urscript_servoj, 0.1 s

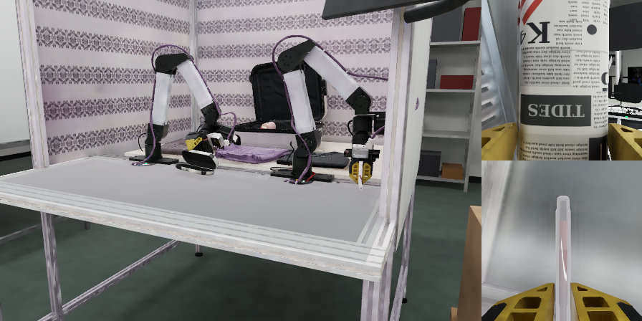R joints -87 75 33 -44 23 79, -55 -498 23, -41 -8 -91, -23 97 1, 9. L joints -67 100 40 -46 66 30, -73 66 53, -89 -20 -40, -43 11 90, 60. Camera -1213 -687 312, 88 44 -20, 45 -89 0
servoj([-1.5152, 1.3147, 0.5766, -0.7619, 0.4066, 1.3794]) # right
rq_move(231) # right
servoj([-1.1720, 1.7538, 0.6927, -0.8047, 1.1512, 0.5301]) # left
rq_move(90) # left

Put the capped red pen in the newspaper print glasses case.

servoj([-1.3429, 1.1900, 0.6847, -0.9613, 0.4099, 1.3468]) # right
rq_move(252) # right
rq_move(106) # left
